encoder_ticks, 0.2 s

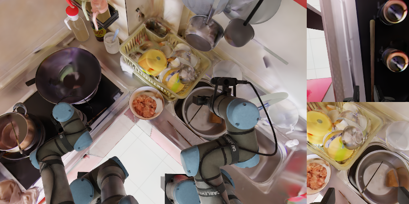R joints -72 -55 -112 -77 83 16, 379 -284 408, 46 1 -89, 0 -100 -1, 87. L joints -55 -68 -142 -58 87 -101, 318 275 100, 4 1 -100, 70 71 3, 24. Camera 103 -34 1216, 30 -4 -95, 2 -100 4
1225,1422,771,1169,2998,2231,87,1418,1273,427,1390,3041,902,24

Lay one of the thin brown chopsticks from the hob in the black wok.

1225,1422,771,1169,2998,2231,88,1409,1220,425,1446,3041,893,24
